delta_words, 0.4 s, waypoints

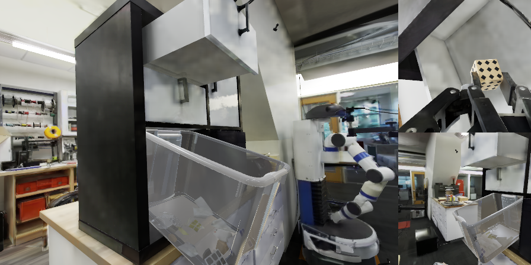R 25 -384 566, -68 70 23, 72 59 36, 30. Camera 337, 0 -4 100, 100 5 0

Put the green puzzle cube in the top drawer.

R left 19 down 48 away 30 tipnear 1 cw 5 tipright 4 close 30
